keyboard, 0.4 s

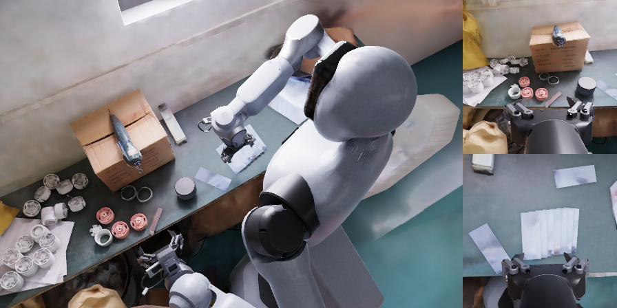R 36 1219 737, 17 96 22, 79 -27 55, 90. L -224 1118 385, -44 59 67, 84 1 54, 90. Camera 1311, 0 86 52, 100 0 0

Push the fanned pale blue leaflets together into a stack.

R> a5 f2 s8 k1 e1 l2
